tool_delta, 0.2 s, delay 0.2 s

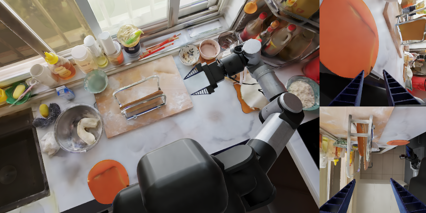R 130 844 303, -86 38 -34, 39 7 -92, 75. L -205 1012 -186, 17 48 86, 34 -85 40, 41. Camera 1065, 0 97 24, 100 0 0

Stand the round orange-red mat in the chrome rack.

R500500500500500500501 L497468471497515479499
